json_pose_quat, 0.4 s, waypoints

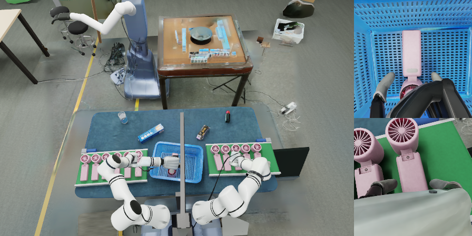R 316 -571 64, 62 -12 -77, -28 -96 -8, 56, tips -1 89 130, -12 132 155, -14 79 84, -31 80 76, -48 86 70. L 353 27 88, 19 -6 -98, -25 -97 1, 65, tips 18 80 135, 33 140 146, 27 79 92, 41 82 80, 57 89 63. Camera -125 12 1394, 54 -3 -84, -8 -100 -2
{"right": {"position": [0.316, -0.571, 0.064], "rotation": [0.011, 0.930, -0.148, 0.337], "gripper": 0.056, "thumb": [-0.001, 0.089, 0.130], "index": [-0.012, 0.132, 0.155], "middle": [-0.014, 0.079, 0.084], "ring": [-0.031, 0.080, 0.076], "little": [-0.048, 0.086, 0.070]}, "left": {"position": [0.353, 0.027, 0.088], "rotation": [0.016, 0.987, -0.125, 0.097], "gripper": 0.065, "thumb": [0.018, 0.080, 0.135], "index": [0.033, 0.140, 0.146], "middle": [0.027, 0.079, 0.092], "ring": [0.041, 0.082, 0.080], "little": [0.057, 0.089, 0.063]}}

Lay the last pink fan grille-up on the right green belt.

{"right": {"position": [0.307, -0.570, 0.102], "rotation": [0.013, 0.930, -0.145, 0.337], "gripper": 0.063, "thumb": [-0.001, 0.089, 0.129]}, "left": {"position": [0.352, 0.027, 0.088], "rotation": [0.015, 0.987, -0.124, 0.097], "gripper": 0.071, "index": [0.033, 0.139, 0.146], "ring": [0.041, 0.082, 0.081]}}
